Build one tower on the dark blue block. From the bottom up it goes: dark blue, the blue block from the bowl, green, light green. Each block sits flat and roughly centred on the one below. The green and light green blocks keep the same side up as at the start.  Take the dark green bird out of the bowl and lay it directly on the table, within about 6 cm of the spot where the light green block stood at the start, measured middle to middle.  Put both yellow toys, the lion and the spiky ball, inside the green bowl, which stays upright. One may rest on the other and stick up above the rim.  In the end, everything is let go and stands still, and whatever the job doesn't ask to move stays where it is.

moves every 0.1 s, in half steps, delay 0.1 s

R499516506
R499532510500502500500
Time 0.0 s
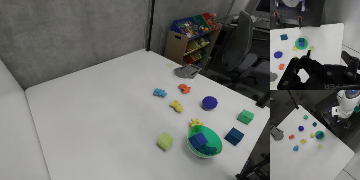C541 R588518287478597488420476446088e683474209

R497576525502504498500
R495612537504506497500
R495648549503508495500
R498670555505508493500
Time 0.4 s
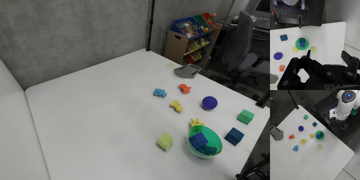C541 R587528291479597489418476448088e682473210

R500678559505508493500
R501680561505508493500
R501678561505508493495
R498676559503508493495
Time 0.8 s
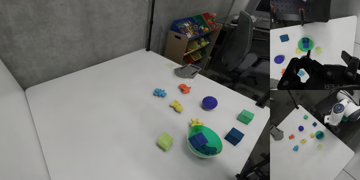C541 R587554299481598492415480452088e676469215

R496676557503508493494
R492676558501508496500
R490678558501508496500
R490680560499508494500
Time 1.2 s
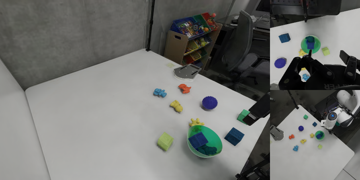C541 R586580307484599496412484456081e664461229

R490684560499508494500
R489686562499508494500
R485686563497508494500
R481684567497508494500
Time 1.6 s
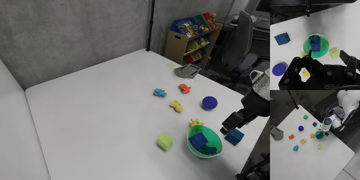C541 R587606315487599499409488460081e645458254

R477668568497506496495
R477652568498504498495
R480614559
R483578551
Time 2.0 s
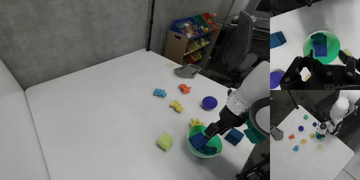C541 R585629322490599499407490463076e628467280

R487542536
R490516526
R494502517
R498496512
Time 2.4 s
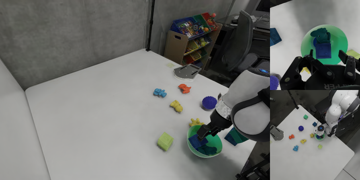C541 R583637326490599498407490464076e623474290

R501494510
R501494510
R503496508
R503496506
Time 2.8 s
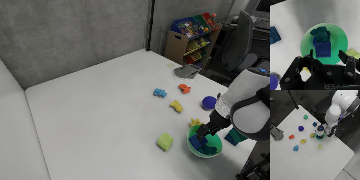C541 R583637327490599498407490464076e623474290

R503496504
hold
hold
hold
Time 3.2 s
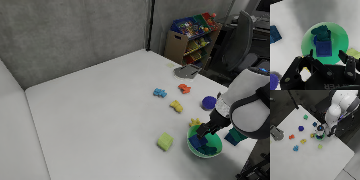C541 R583637328489599498408490463076e623474290

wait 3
R496504503500494500500
R493510507500488500500
R491530507500486500495
R489552508500486500495
R491566505500490498500
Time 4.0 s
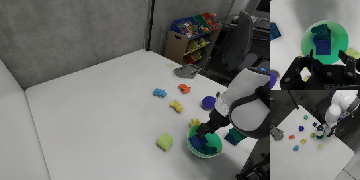C541 R582637329489599499409489459073e623475291

R490574503500494498500
R492564499
R495552497
R495536497
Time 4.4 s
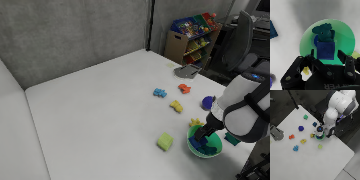C541 R582644329490599499410490458071e620480295

R493524497
R492516497
R492514497
R492514497
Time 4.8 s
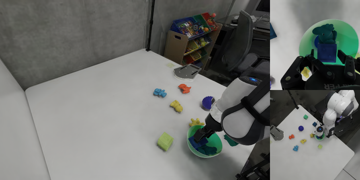C541 R582646329490599499410490458071e619482297

R493514497
R493514497
R496510499
R496506499
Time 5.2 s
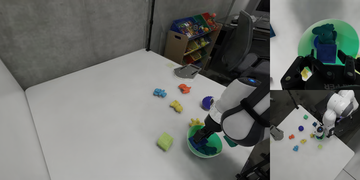C541 R582647328490600499411491455071e618483298

hold
hold
hold
hold
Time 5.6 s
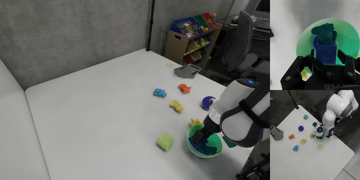C541 R581648328490599498411490456071e618484298

hold
hold
R502496500500500500460
R502496500500500500460
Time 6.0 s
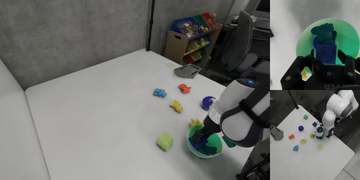C541 R581648328490599498411490456070e618484298

R502496500500500500460
R502496500500500500460
R502496498500498500460
R502496498500498500460
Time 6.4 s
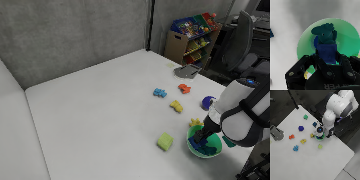C541 R581648329490599498410490457048e618483298

R503486495500500500460
R507478493
R507454493
R507430493
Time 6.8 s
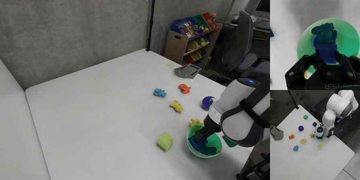C541 R581647329490599499411490456048e619482298

R507408491
R507394489
R510388488
R514386488
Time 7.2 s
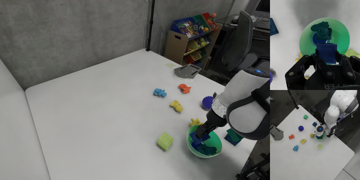C541 R581637330489599499411489456048e623475291

R539404490495496493490
R564422493494492489490
R604452505492486483490
R631476514489484479490
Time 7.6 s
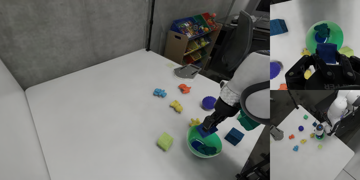C541 R586624330492600498412492454048e630467280

R654494519489480477490
R663504521486476476490
R665510523486474476490
R661512524487474478490
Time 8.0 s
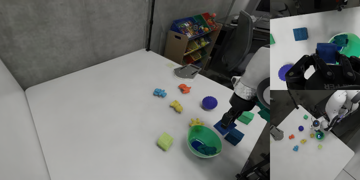C541 R608623334504600493415500447048e636464279

R630524520487478482490
R603536516490480485490
R562542509492486489490
R531544508493490493490
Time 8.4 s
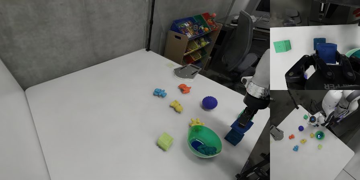C541 R628626336514598489420505440048e639465282

R510534513497492496490
R502522516500492500490
R501514518500494500490
R500508516
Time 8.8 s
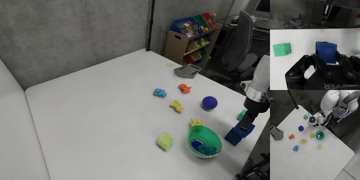C541 R631630335517598487421505438048e637467286

R500506516
R500504516
R502506512
R501504508
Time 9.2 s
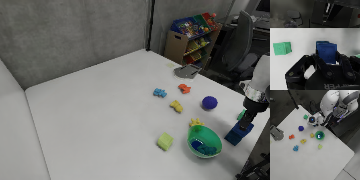C541 R631630337517598487422505437048e637468287

R501504504
hold
hold
R496498499
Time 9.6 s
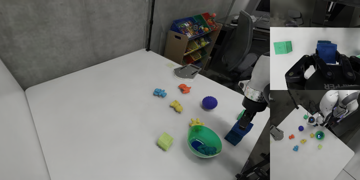C541 R632631338517598487423505436048e636468288

R498498498
hold
hold
hold
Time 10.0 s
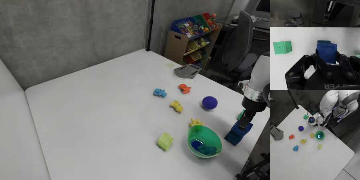C541 R631631338517598487423505436048e636468288

R500506500
R500514500
R502532498498500500490
R503550495
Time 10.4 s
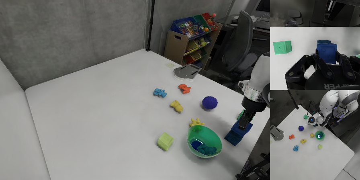C541 R631631338517598488423505437048e636469288

R504550497
R502544500
R498528502
R496516503
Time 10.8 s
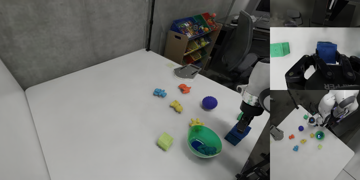C541 R632637337517598487423505437048e633472292

R494508501
R494504501
R495504497498500502534
R495504495498500502533
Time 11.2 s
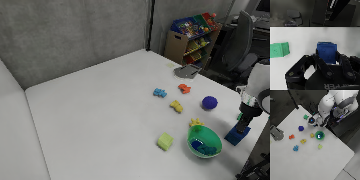C541 R632638337517598487423505436048e633473293

R495504495498500502534
R497504496498500500525
R499504496498500500516
R499504496498500500506
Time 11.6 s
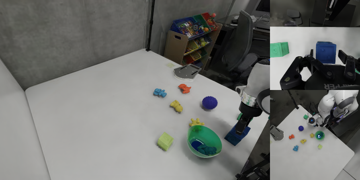C541 R632638337517598487423505436078e633473294

R500504498
hold
hold
hold
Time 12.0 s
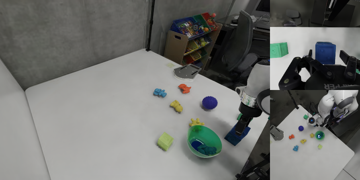C541 R632639336517598486423504436081e633473294

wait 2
R500486498
R497474496
R494440503
R491408507
R510402525503498504500
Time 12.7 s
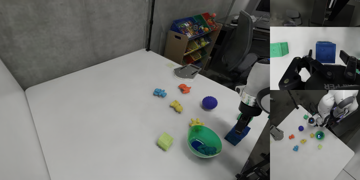C541 R631637337517598486423504437081e634472293

R530408538507494507500
R573448560510492513500
R608488576512490516500
R631520586513488518500
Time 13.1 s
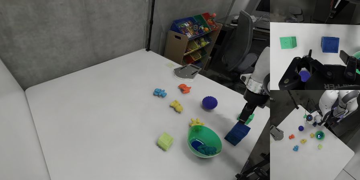C541 R635626345513599490425503434081e641468287

R637542596515488520500
R620560594512488516500
R604574590512490514500
R573584576507492509500
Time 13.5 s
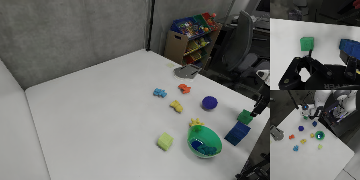C541 R657630358504600497428500430081e650471295

R552590565505496507500
R527576549
R512560539
R502536526
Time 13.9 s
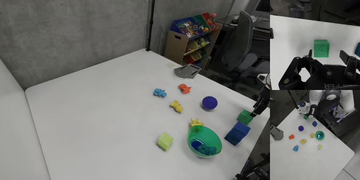C541 R667641366500600498430499429081e657480306

R497518519
R496504513
R497500508
R499498504
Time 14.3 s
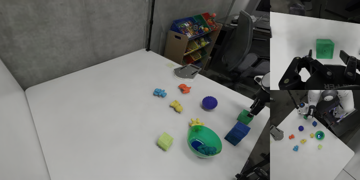C541 R667645368500600499430499428081e658484310

hold
hold
hold
hold
